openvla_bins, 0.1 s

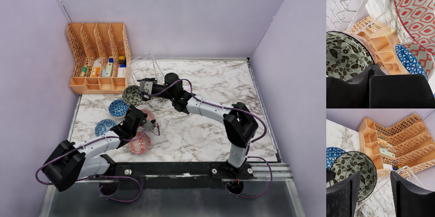R -118 -105 859, -96 -20 19, 16 -97 -18, 51. L -159 -9 956, 10 -53 84, -36 77 53, 3. Camera 961, 0 -49 -87

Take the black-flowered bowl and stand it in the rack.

128 128 128 128 128 128 140 128 128 128 128 128 128 0
